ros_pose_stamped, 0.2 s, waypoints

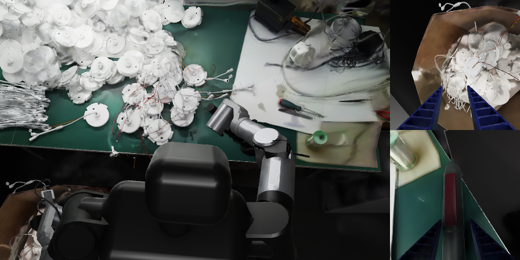R 350 -303 22, -20 -70 -69, -89 42 -17, 48. L 5 520 8, 2 55 -83, 32 -79 -52, 43. Camera -39 -38 1320, 33 1 -94, 7 -100 1
right_pose: {position: {x: 0.3497, y: -0.3034, z: 0.0215}, orientation: {x: 0.465, y: -0.791, z: 0.275, w: 0.286}}
right_gripper: {position: 0.0478}
left_pose: {position: {x: 0.0053, y: 0.5202, z: 0.0081}, orientation: {x: -0.945, y: -0.152, z: -0.054, w: 0.285}}
left_gripper: {position: 0.0427}

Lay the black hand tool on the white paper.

right_pose: {position: {x: 0.3499, y: -0.3045, z: 0.0215}, orientation: {x: 0.466, y: -0.791, z: 0.275, w: 0.286}}
right_gripper: {position: 0.0038}
left_pose: {position: {x: 0.0524, y: 0.4984, z: 0.0507}, orientation: {x: -0.958, y: -0.106, z: -0.087, w: 0.253}}
left_gripper: {position: 0.0443}
